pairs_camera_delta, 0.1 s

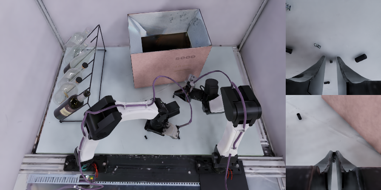R 178 -13 1045, -87 -27 40, 45 -78 44, 6. L 34 169 993, 2 51 86, -36 81 -47, 19. Camera 954, -3 -51 -86

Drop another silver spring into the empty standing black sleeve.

R: position x=-1 y=+4 z=+2 rotation rx=+0.1 ry=-0.8 rz=-0.5 grip=-6 | L: position x=+0 y=+0 z=+0 rotation rx=+0.0 ry=+0.1 rz=+0.2 grip=-18
